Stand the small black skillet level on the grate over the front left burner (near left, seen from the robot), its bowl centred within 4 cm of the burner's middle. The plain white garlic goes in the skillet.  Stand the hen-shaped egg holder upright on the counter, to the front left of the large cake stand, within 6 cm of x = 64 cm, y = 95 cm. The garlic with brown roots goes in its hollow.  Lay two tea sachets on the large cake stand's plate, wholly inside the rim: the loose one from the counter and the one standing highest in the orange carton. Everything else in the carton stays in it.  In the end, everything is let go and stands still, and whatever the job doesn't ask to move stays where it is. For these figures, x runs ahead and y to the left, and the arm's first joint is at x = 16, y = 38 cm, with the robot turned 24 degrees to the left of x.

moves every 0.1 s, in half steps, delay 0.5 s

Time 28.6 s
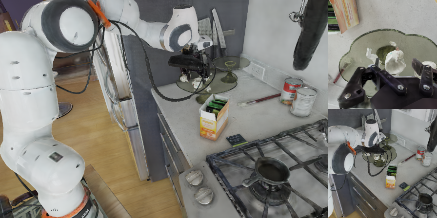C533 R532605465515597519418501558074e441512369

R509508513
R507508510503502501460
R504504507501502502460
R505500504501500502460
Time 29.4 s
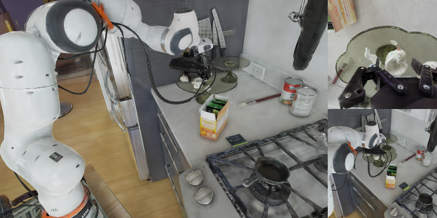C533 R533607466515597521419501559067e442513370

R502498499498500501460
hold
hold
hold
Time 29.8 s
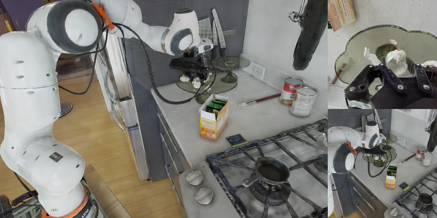C533 R533607467515597521419500559048e442513371

R496500498
R498484497
R498468497
R496446493
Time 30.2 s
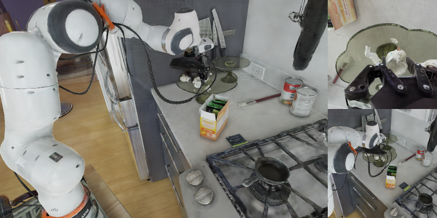C533 R534607467516596521419500559048e443514371

R491428487
R486416478
R482410473
R484422472
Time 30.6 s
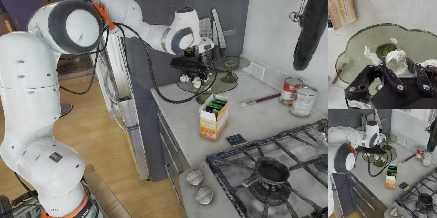C533 R534606467515597521419500559048e443514371

R488440474
R491466479
R495484482
R497496485
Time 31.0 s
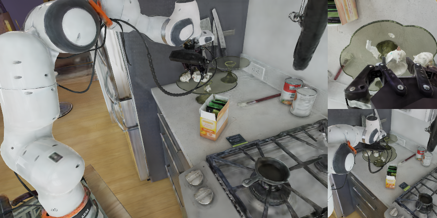C533 R533596467514597521419499559048e441512368

R498498487
R498498487
R498498487
R497498488
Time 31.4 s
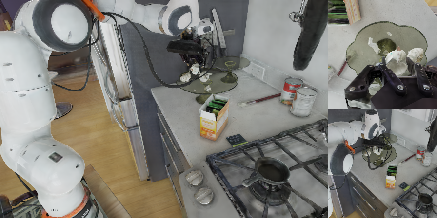C533 R532588466514597522419498559048e440510365

R496498491
R495498492
R494500494
R494502494
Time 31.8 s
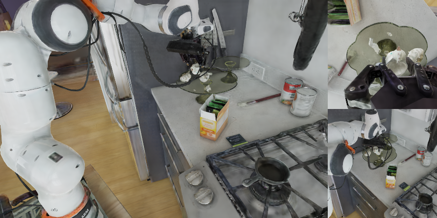C533 R532589465514597521419499559048e440510365

R496502498
hold
hold
hold
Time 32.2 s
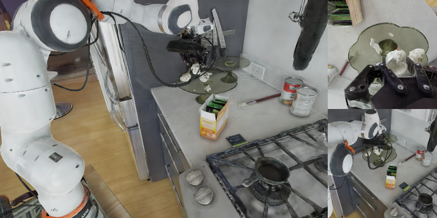C533 R532588464515597520419500559048e439510365

R501500504
hold
hold
hold
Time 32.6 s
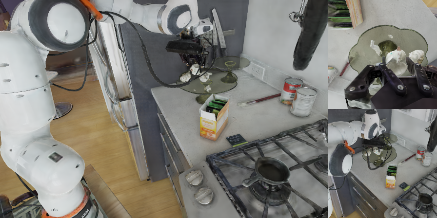C533 R531588463515597520419500559048e439509364

hold
hold
hold
hold
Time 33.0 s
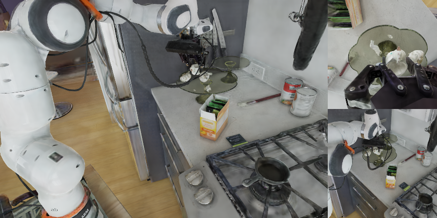C533 R531588464515597520419500559048e439509364

R488490518502502499490
R473480532502506499490
R455478551500508500490
R442478564500510500490
R440482566500510500490
R441492567498510501490
R441502567497510502490
R444508568497512502490
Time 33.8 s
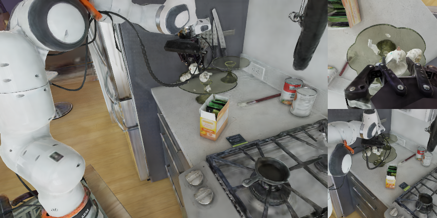C533 R529587466516597520420500560048e438509365

R446518571497512502490
R447526573497512502490
R450530573495512503490
R453538571496512501490
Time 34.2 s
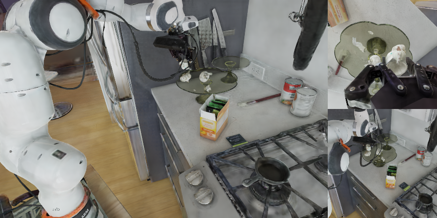C533 R518585477518596521424500565048e435509367

R455546570496512501490
R457550569496512501490
R462560566497512502490
R466568565498514501490
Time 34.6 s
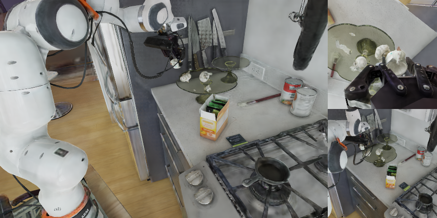C533 R508588486518596520428499569048e434511371

R471572562500512500490
R477580556500512500490
R481586548500512500490
R485588543500512500490
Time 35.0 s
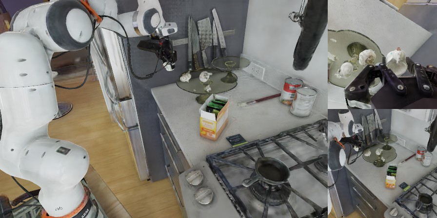C533 R500594494519597518431500573048e433514376

R493592536500512500490
R495596529498512501490
R501592523497512499490
R504566517499508498490
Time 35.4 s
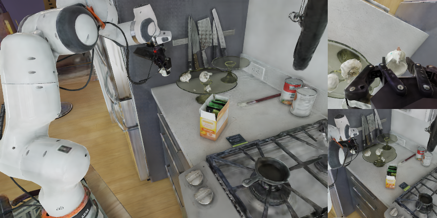C533 R493604501520597517436500577048e433518383

R505556516499506498490
R508546512
R508544509
R509540506
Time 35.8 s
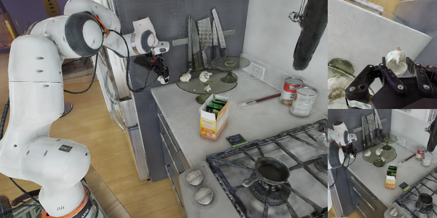C533 R491618504520597515441500581048e433522388

R509538506
R508534504
R508532504
R507524503
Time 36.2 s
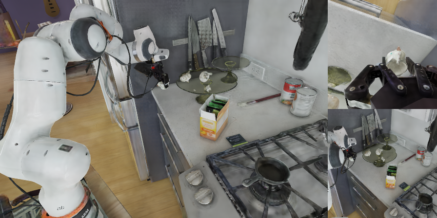C533 R490626506521597515443500582048e433526392

R508524502
R508524502
R507526500
R507522500
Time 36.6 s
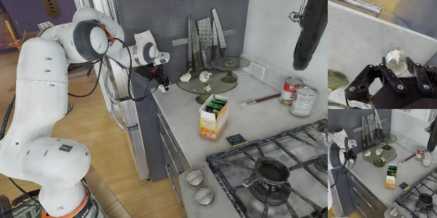C533 R490631506521597515443500582048e434528393

R506518501
R507514500
R507510500
R507510500498502501524
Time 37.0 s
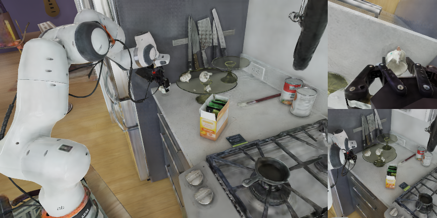C533 R490633506522597515443500582048e434528394

R504510499498502501524
R504508499498502501524
R504506502500502500518
R504504502500502500510
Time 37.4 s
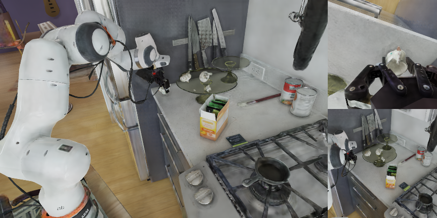C533 R490634507522597515443500582048e434529395

R502502503
R502500503
R502500503
hold
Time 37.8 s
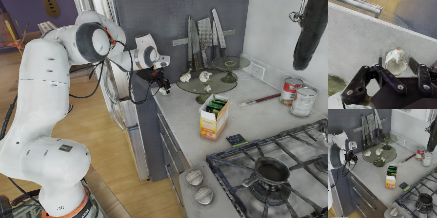C533 R491635506522597514444501583070e434529395

hold
hold
hold
hold
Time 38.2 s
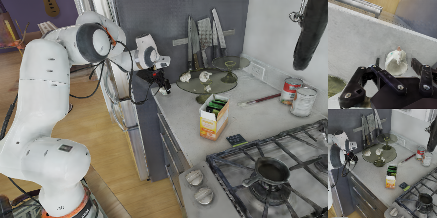C533 R491636506522597514444501583072e434530395

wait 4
R496472498
R493446497
R492404488498502501513
R491368475498504501513
R504348455497508502511
R514342438497510502500
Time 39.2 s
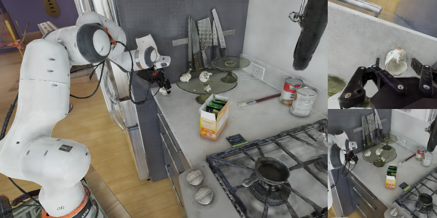C533 R491635507522596514444500583072e434529395

R535352422497512502500
R547366414497512502500
R558382407497512502500
R565394402497512502500
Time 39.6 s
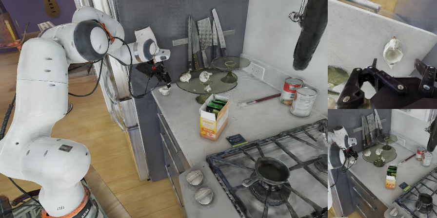C533 R492624508522596515445500584084e434527392

R567410406497508502500
R567424408497506502500
R543452431
R521476452
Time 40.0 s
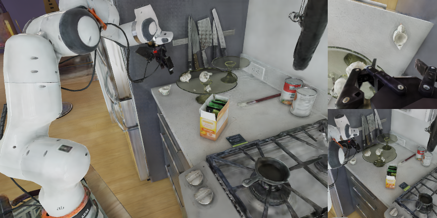C533 R500599498524596513453499588085e433518382

R505494471496496505500
R497504478496494505500
R497504481496494505500
R495504482496494505500
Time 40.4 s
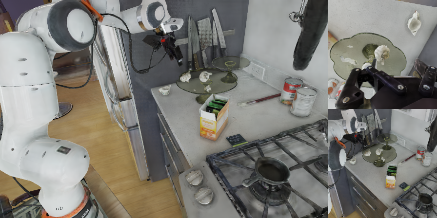C533 R513586486525596512460499592085e435514376

R492504484496494505500
R490502488498492504500
R488502489498492504500
R488502489498492504500
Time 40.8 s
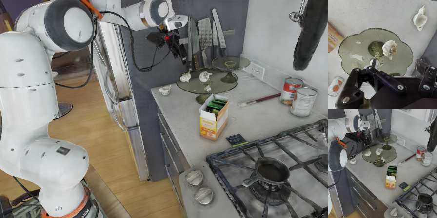C533 R516585483526596511461500592085e435513374

R488502489498492504500
R488502489498494504500
R489502490
R490500492
